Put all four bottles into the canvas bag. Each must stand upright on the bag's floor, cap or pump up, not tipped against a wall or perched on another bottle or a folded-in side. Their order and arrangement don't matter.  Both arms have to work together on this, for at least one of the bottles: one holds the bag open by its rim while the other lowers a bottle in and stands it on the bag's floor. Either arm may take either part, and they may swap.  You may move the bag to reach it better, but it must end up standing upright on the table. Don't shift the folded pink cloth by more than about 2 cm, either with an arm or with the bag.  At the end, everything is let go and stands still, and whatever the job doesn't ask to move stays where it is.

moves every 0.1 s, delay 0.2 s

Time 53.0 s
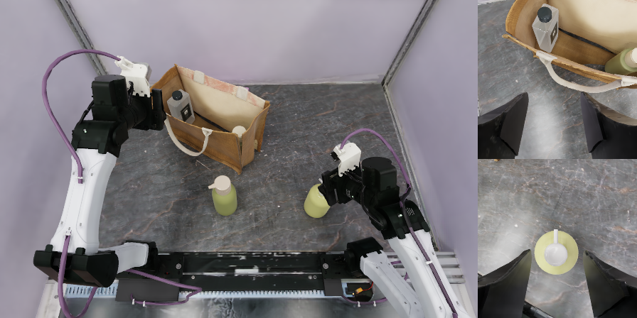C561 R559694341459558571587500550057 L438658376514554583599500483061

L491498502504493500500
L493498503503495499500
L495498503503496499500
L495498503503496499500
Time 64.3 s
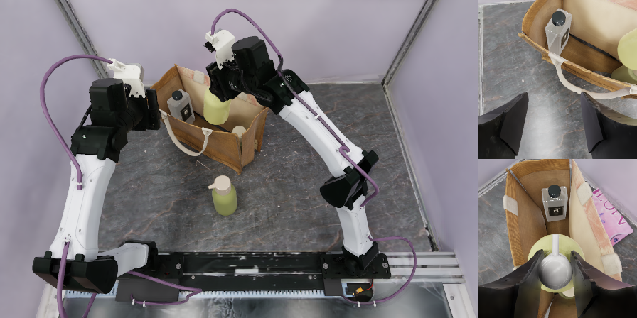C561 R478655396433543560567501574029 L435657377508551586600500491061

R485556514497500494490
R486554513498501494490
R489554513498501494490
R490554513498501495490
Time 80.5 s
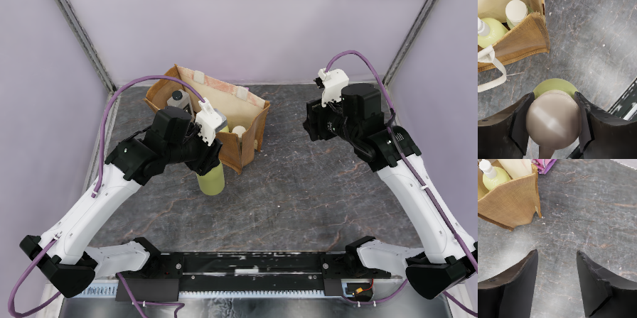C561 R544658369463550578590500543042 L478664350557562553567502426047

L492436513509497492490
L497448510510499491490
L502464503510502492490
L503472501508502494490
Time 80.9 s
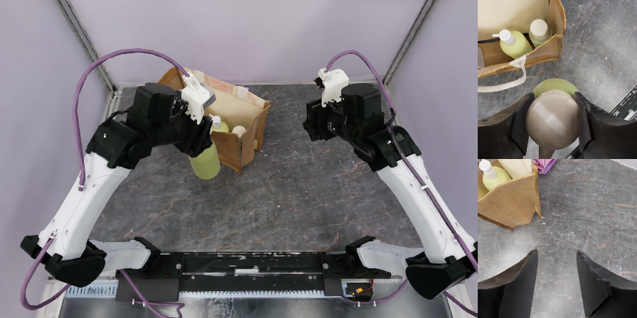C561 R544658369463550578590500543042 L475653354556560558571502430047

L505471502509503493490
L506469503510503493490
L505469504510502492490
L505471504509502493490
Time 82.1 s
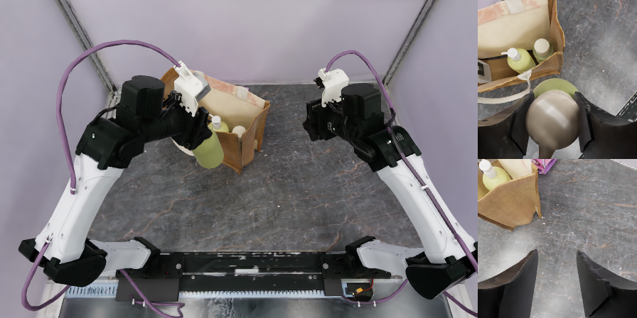C561 R544658369463550578590500543042 L476644355561552560570503428047

L500502499
L500502499
L500502499
L500503499
L500503499
L500504500
L500503500
L500503500
hold
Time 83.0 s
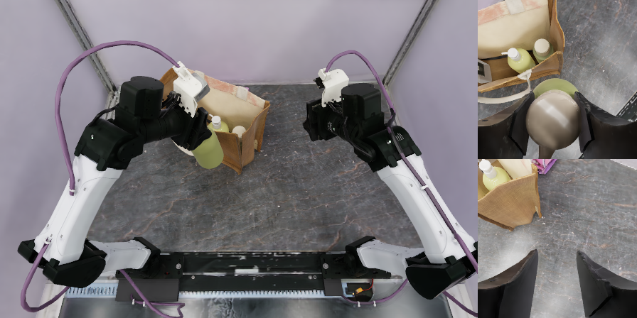C561 R544658369463550578590500543042 L476645354561552560570503428047

hold
hold
hold
hold
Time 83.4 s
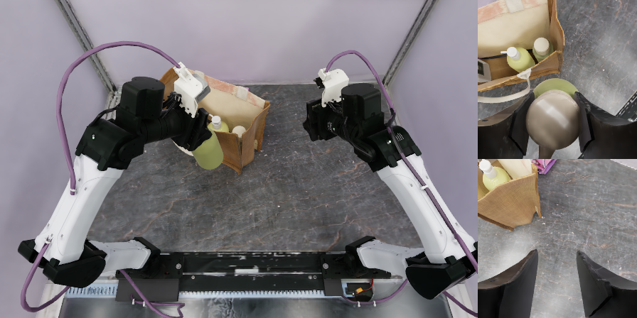C561 R544658369463550578590500543042 L476645354560552560570503428047

L498493503500499500490
L496486506501498500490
L492472514502495499490
L488460523503493498490
L487462533503492499490
L488471538502493499490
L490483539500494501490
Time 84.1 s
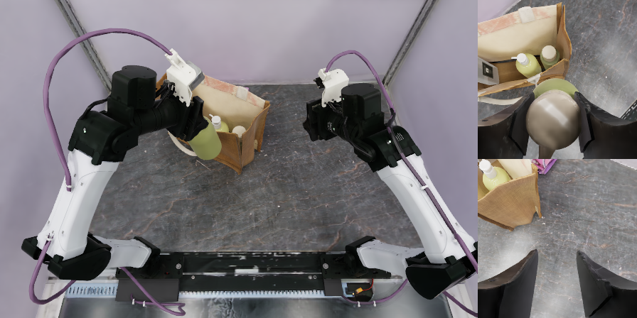C561 R544658369463550578590500543042 L473636359559548565573504432047

L493494541499495501490
L494497543500496501490
L495498544501497500490
L494497546503497500490
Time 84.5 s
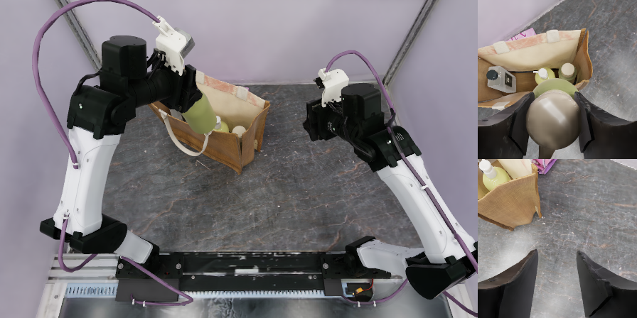C561 R544658369463550578590500543042 L470629372554544572579505438047

L495497547505497499490
L497497536505498499490
L496498537506499499490
L495499539507499498490
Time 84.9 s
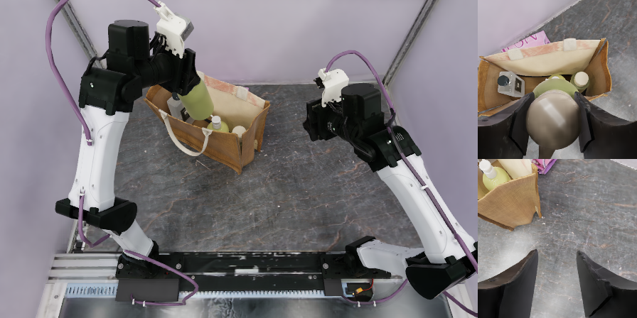C561 R544658369463550578590500543042 L467631386549545574582505443047

L495496534507500498490
L493506535505499499490
L492518535502500501490
L494520528
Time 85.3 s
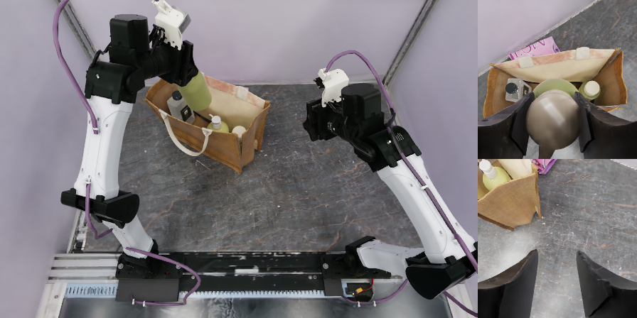C561 R544658369463550578590500543042 L465632395548542577583506445047

L491529527499500502490
L489534525498500502490
L492528520
L490527515499501501490
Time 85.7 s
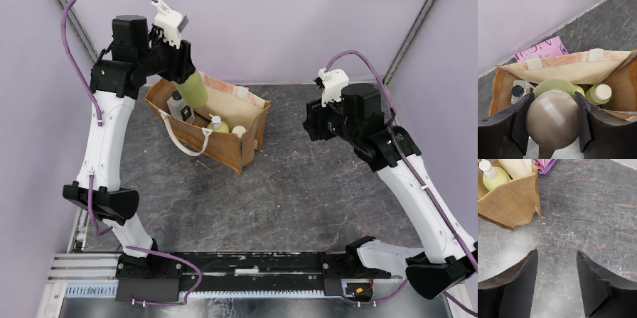C561 R544658369463550578590500543042 L462641402547545576584505445047

L490524514501501501490
L491523513502502501490
L492527511501502501490
L493525510501502501490
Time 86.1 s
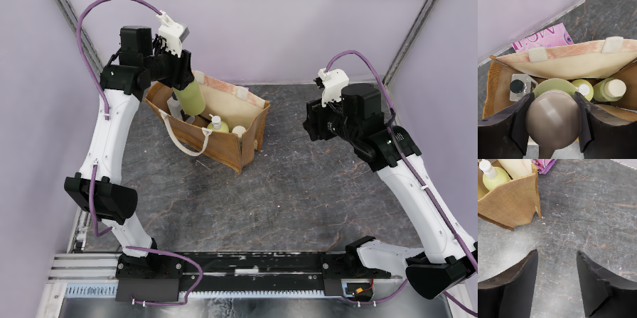C561 R544658369463550578590500543042 L458655407545551573584504446047

L496524511502502500490
L498525511501502500490
L500528513501502500490
L501530514500502501490
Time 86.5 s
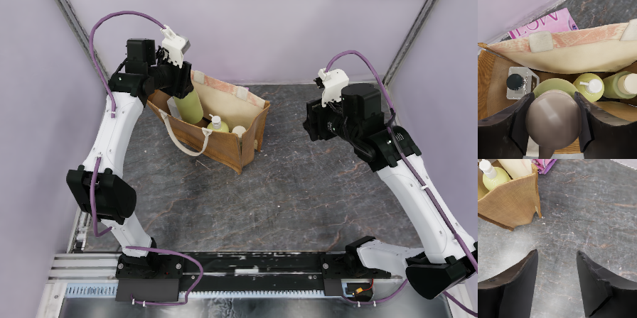C561 R544658369463550578590500543042 L456666409544555571584503446047

L503536516498503501490
L504542517497503501490
L504545516496502501490
L505549514494502501490
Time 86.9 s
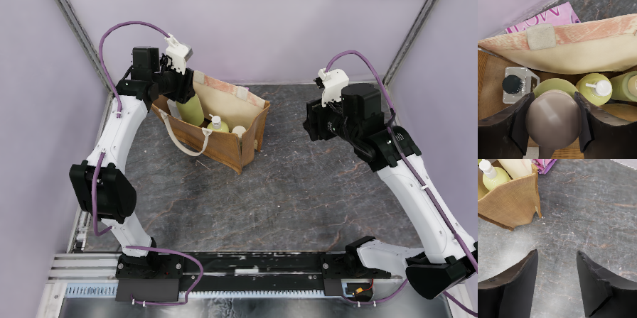C561 R544658369462550578590500543042 L456675413544555571583504445047

L506548513493502501490
L506537511495502501490
L506533510496502501490
L505530507496502501490
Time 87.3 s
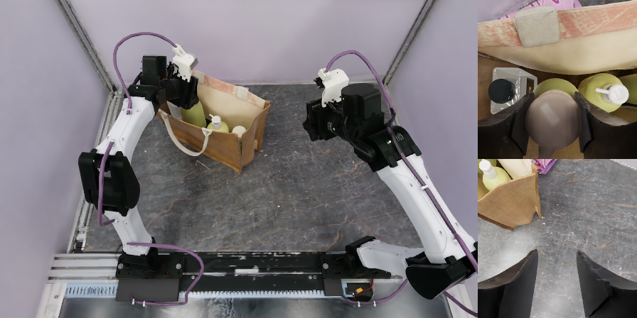C561 R544658369462550578590500543042 L457689417544560567583502444047

L505528506496501501490
L505526504496501502490
L504525501496501501490
L503524499496501501490
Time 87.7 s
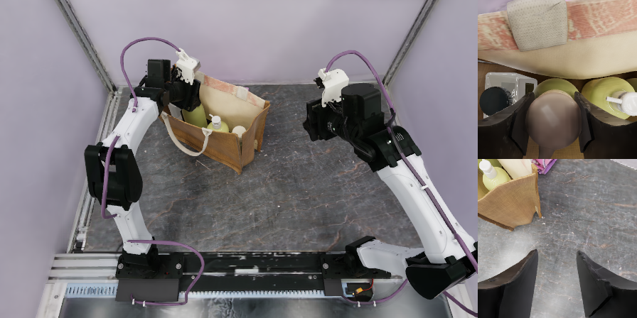C561 R544658369462550578590500543042 L457695419544561566583501444047

L503522498496501501490
L503521498496501501490
L503519498497501501490
L503520498497501501490
